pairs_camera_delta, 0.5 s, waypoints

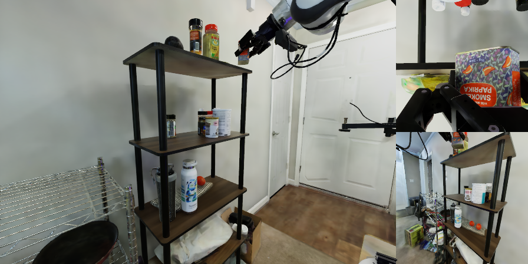R 188 -325 683, -57 37 74, -77 10 -64, 71. Camera 504, 0 -99 -16

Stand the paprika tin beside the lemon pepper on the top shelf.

position x=-59 y=-47 z=+88 rotation rx=+0.9 ry=-7.5 rz=-0.5 grip=-40
